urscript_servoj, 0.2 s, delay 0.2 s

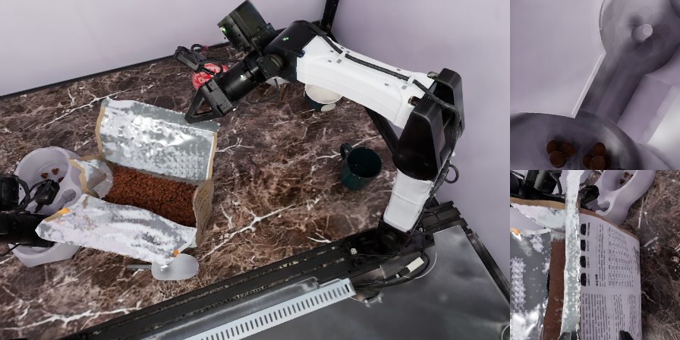R joints 36 105 96 -42 -47 9, 321 -47 260, -4 85 -52, 65 -38 -66, 31. L joints -10 88 43 -32 2 14, 276 344 23, 21 -9 -97, -41 -91 0, 26. Camera -72 -34 790, 41 -15 -90, -32 -95 1
servoj([0.6203, 1.8242, 1.6760, -0.7268, -0.8275, 0.1507]) # right
rq_move(170) # right
servoj([-0.1708, 1.5369, 0.7494, -0.5505, 0.0428, 0.2466]) # left
rq_move(185) # left

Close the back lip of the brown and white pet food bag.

servoj([-0.1416, 1.4007, 1.0068, -0.9326, 0.0528, 0.2792]) # left
rq_move(186) # left
